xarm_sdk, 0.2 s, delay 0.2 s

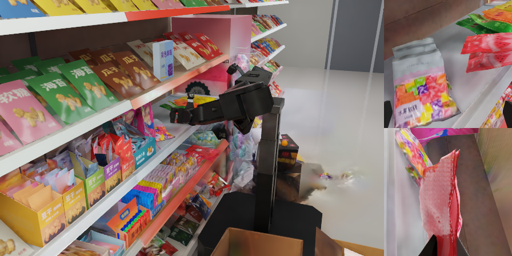R 243 47 77, 70 71 4, 9 -15 98, 12. L 247 307 139, 71 -67 -22, -70 -69 -18, 99. Camera -393 1723 644, 36 -87 -34, -92 -38 0
right.set_servo_cartesian([242.8, 47.0, 77.1, 87.4, -9.9, 136.0])
right.set_gripper_position(102)
left.set_servo_cartesian([247.1, 307.3, 138.8, -140.7, -73.5, -83.5])
left.set_gripper_position(843)

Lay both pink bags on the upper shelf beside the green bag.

right.set_servo_cartesian([264.3, 63.0, 91.1, 92.1, -7.6, 122.0])
right.set_gripper_position(48)
left.set_servo_cartesian([247.1, 307.4, 138.8, -140.6, -73.5, -83.6])
left.set_gripper_position(847)
